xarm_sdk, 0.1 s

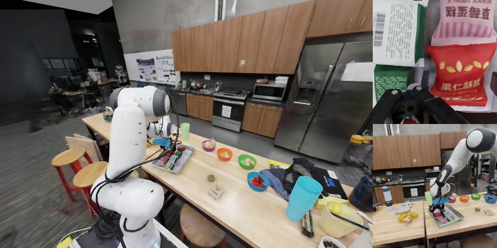R 495 258 24, -1 0 -100, -11 99 0, 73. Camera -127 -335 701, 75 49 -44, 52 -85 -5
arm.set_servo_cartesian([495.4, 257.9, 24.4, -179.9, -0.3, -173.4])
arm.set_gripper_position(699)

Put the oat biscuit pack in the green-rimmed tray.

arm.set_servo_cartesian([495.1, 256.9, 45.8, -179.9, -0.3, -173.4])
arm.set_gripper_position(700)
